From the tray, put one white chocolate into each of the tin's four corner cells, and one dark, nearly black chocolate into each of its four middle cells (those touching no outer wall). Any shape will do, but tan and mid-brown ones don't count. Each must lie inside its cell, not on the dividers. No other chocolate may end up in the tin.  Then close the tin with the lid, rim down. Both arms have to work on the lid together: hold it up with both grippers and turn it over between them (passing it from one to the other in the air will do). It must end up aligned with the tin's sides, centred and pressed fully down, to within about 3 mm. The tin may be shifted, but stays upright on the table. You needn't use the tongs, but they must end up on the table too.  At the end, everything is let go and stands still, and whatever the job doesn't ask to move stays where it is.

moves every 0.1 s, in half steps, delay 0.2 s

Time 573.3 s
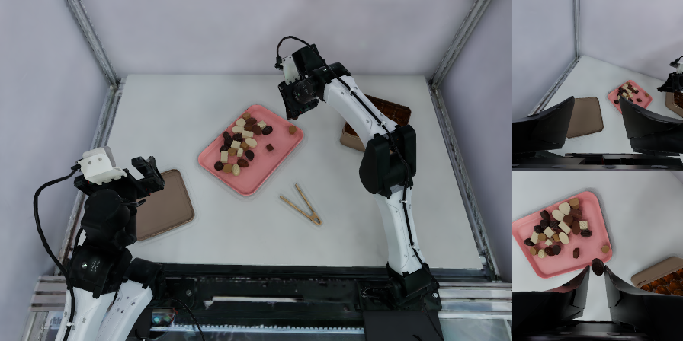C559 R526703422469583547586503551026 L427662353481507598596479520090

R675514527495570496490
R679510525495570496490
R683506520494570495490
R682506515492570494490
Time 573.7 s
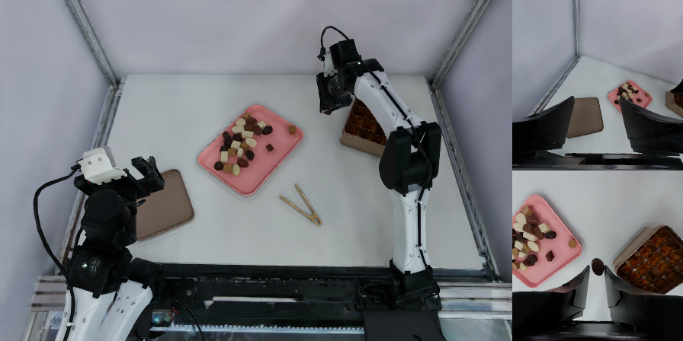C559 R553704426486585552598504521026 L427662353481507598596479520090

R680506514492570494490
R668528514491566496490
R657564508484562495490
R623594500480550497490
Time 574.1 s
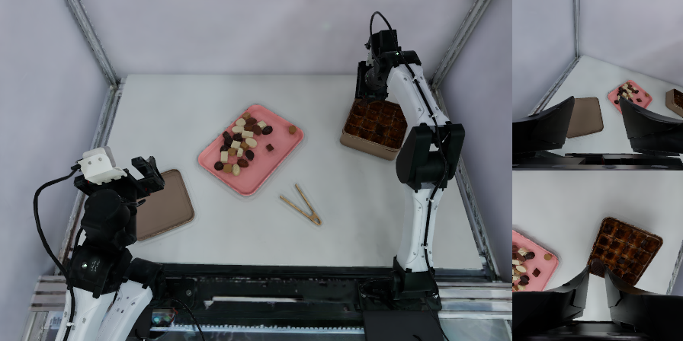C559 R580698430503584555599504489026 L427662353481507598596479520090

R594602496480542497490
R552580491484528498490
R528558496488518496490
R515546496491512496490
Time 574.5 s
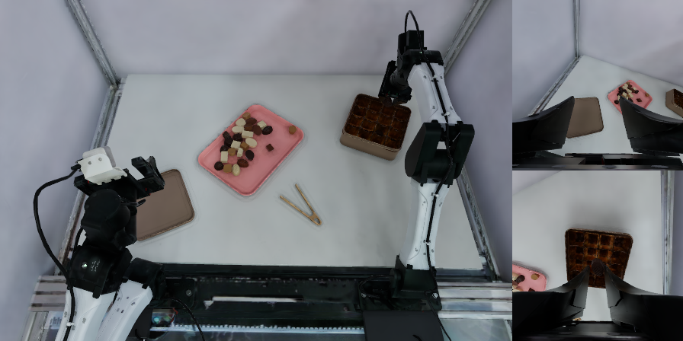C559 R599704432515586549594503466026 L427662353481507598596479520090

R512544497491508496490
R512546497491508496490
R510546497491508496490
R510542497491506496490
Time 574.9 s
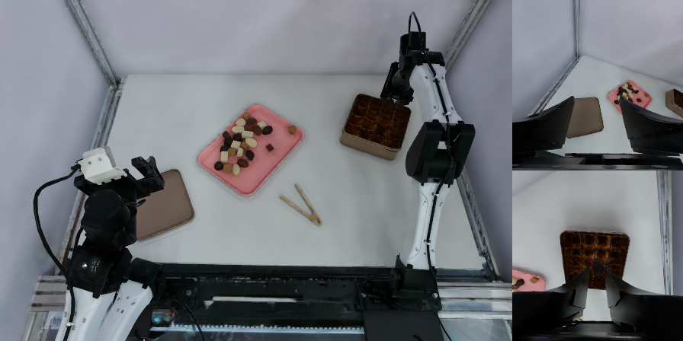C559 R600705432516586548593503463026 L427662353481507598596479520090

R507532498494504498490
R504516498
hold
hold
